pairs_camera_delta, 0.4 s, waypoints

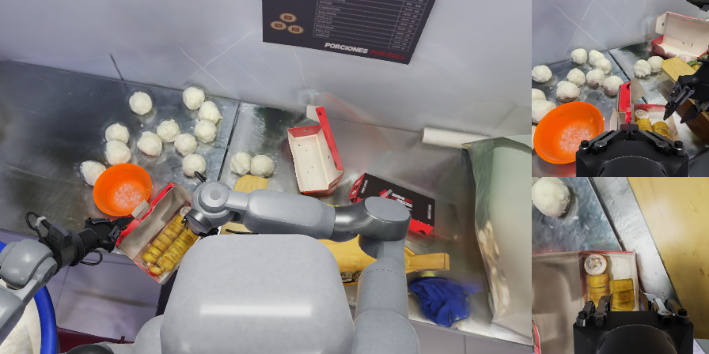R -190 152 1231, -28 31 91, 76 65 2, 47. L -330 104 1136, 47 -27 84, 80 54 -27, 0. Camera 1253, -1 -43 -90

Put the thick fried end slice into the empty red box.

R: position x=-18 y=-34 z=+12 rotation rx=+1.9 ry=-1.8 rz=+0.8 grip=+2 | L: position x=-36 y=-19 z=+18 rotation rx=+0.2 ry=-0.2 rz=-0.1
